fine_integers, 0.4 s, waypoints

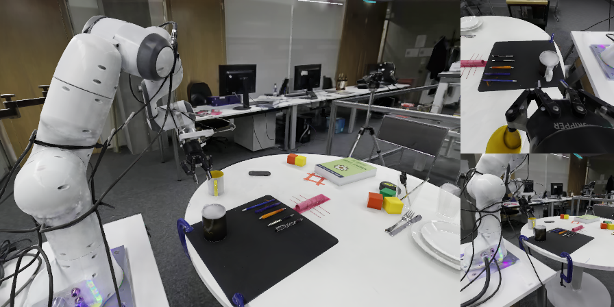R 402 199 153, 0 -74 -68, -100 0 1, 48. Camera 129 -579 578, 42 83 -36, 88 -47 -3
40178,19919,15260,17318,-17275,7548,4834

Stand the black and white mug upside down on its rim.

39921,19596,15444,17283,-17212,7631,4826
